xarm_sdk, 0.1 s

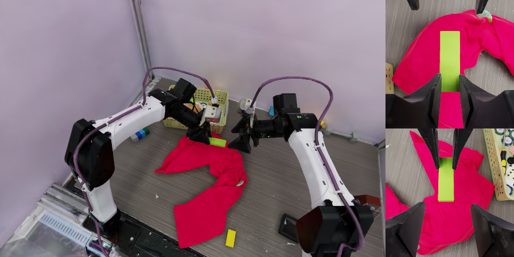R 396 19 204, -13 89 -45, 99 14 -1, 61. L 382 96 170, 12 -83 -55, -99 -16 3, 24. Camera -12 -10 803, 53 23 -82, 40 -92 0
right.set_servo_cartesian([396.3, 18.8, 203.8, -178.5, -63.5, 96.7])
right.set_gripper_position(587)
left.set_servo_cartesian([382.1, 96.2, 169.9, 177.0, -56.5, -78.0])
left.set_gripper_position(228)

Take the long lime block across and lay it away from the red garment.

right.set_servo_cartesian([395.2, 18.8, 202.9, -177.8, -63.8, 96.4])
right.set_gripper_position(584)
left.set_servo_cartesian([384.1, 92.3, 173.8, 177.6, -57.7, -78.9])
left.set_gripper_position(125)
